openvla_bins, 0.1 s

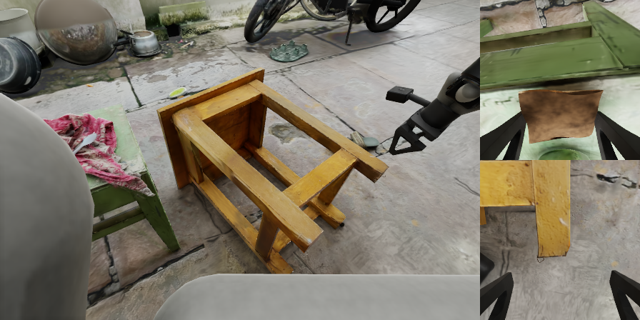R 409 -43 598, -18 53 83, 76 -46 46, 85. L -489 94 453, -5 57 82, -93 26 -24, 60. Base. Camera 845, 0 -69 -72

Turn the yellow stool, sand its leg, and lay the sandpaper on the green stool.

128 128 128 128 128 128 246 127 124 125 129 127 128 129 128 128 128
